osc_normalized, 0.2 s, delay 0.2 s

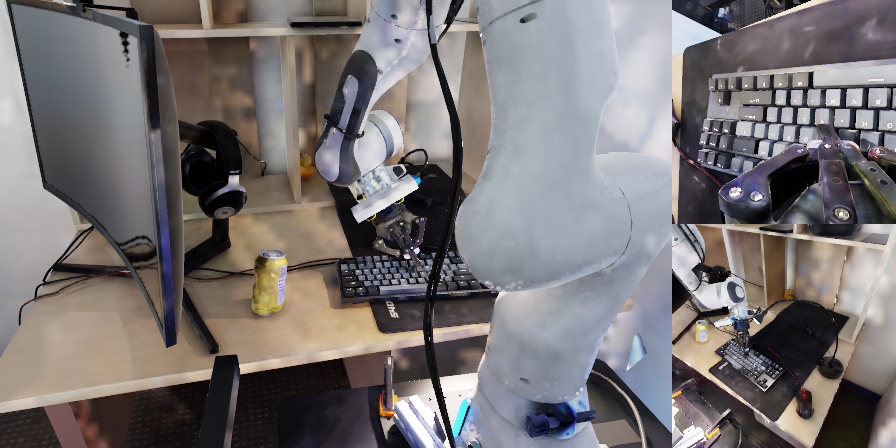R 423 -6 56, -39 -46 -80, 2 86 -51, 0. Camera -343 291 579, 87 -14 -47, -16 -99 0

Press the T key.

[0.005, 0.077, -0.026, -0.004, -0.008, 0.001, 0.99]
